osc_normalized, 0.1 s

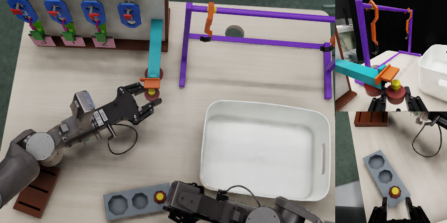R 195 3 65, 20 68 -71, 96 -28 0, 34. L 420 64 97, 51 -86 -1, -86 -51 1, 33. Camera 124 9 975, 28 2 -96, 7 -100 0

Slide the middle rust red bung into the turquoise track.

[0.000, 0.000, 0.000, 0.000, 0.000, 0.000, 0.00, 0.016, 0.002, 0.003, 0.000, 0.014, -0.001, 0.39]
